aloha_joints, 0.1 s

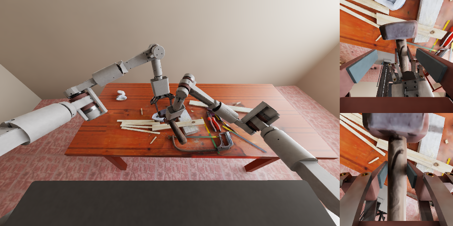R joints 163 -90 -147 -84 53 107 40, 534 -6 183, 27 13 -95, 45 -89 1, 36. L joints -156 -95 155 -69 -71 103 -86, 567 30 257, -21 -12 -97, 31 -95 5, 78. Torso joints 644. Base. Camera 113 -1 768, 64 0 -77, 0 -100 0
[-2.726, -1.664, 2.705, -1.198, -1.246, 1.791, -1.496, 1.00, 2.837, -1.563, -2.569, -1.473, 0.930, 1.859, 0.704, 0.46, 0.644, 0.000, 0.000, 0.000]

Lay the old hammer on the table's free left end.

[-2.789, -1.674, 2.779, -1.141, -1.329, 1.743, -1.599, 1.00, 2.837, -1.563, -2.569, -1.473, 0.930, 1.859, 0.704, 0.00, 0.644, 0.000, 0.000, 0.000]
